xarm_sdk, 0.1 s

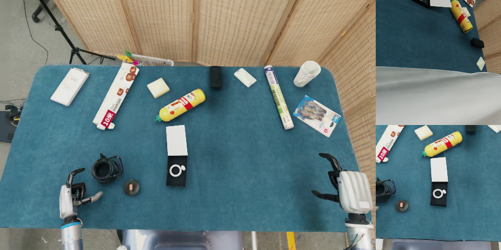R 351 -411 205, 44 62 -65, 85 -4 53, 104, tips -30 70 130, -37 163 128, -35 80 77, -48 80 63, -63 76 56. L 318 331 52, 69 -70 -16, 72 66 21, 95, tips 18 75 128, 31 159 132, 34 76 83, 44 79 65, 61 78 58. Camera 230 -26 861, 37 2 -93, 4 -100 0
right.set_servo_cartesian([351.0, -410.7, 204.9, 140.5, -33.1, 111.2])
right.set_gripper_position(850)
right.move_thumb(-29.7, 70.1, 130.0)
right.move_index(-36.6, 162.9, 128.2)
right.move_middle(-35.1, 79.8, 77.0)
right.move_ring(-47.6, 80.1, 62.9)
right.move_little(-63.3, 76.4, 56.3)
left.set_servo_cartesian([318.4, 331.2, 52.2, 128.8, 74.7, 82.5])
left.set_gripper_position(795)
left.move_thumb(18.4, 74.6, 128.3)
left.move_index(30.8, 158.7, 131.6)
left.move_middle(34.4, 76.4, 83.1)
left.move_ring(44.0, 79.3, 65.4)
left.move_little(60.8, 77.6, 58.1)

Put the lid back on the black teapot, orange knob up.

left.set_servo_cartesian([309.1, 325.6, 56.0, 130.2, 65.7, 75.8])
left.set_gripper_position(849)
left.move_thumb(18.4, 74.8, 128.2)
left.move_index(30.9, 158.5, 131.7)
left.move_middle(34.3, 76.4, 83.0)
